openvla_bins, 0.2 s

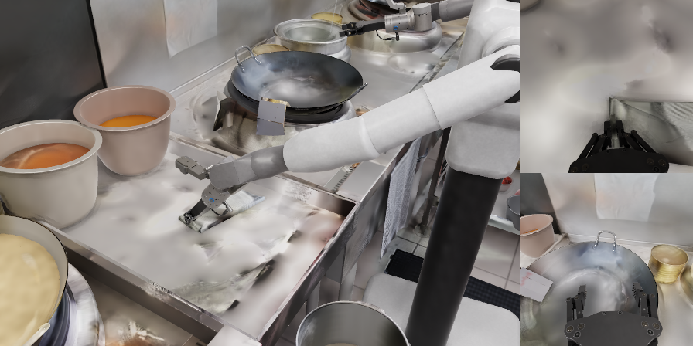R 287 -489 1654, -94 7 33, 25 -53 81, 70. L -189 127 1317, -49 47 74, 66 -37 66, 9. Camera 875, 0 -83 -56

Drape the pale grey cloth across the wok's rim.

128 128 128 128 128 128 249 129 123 126 130 128 129 0
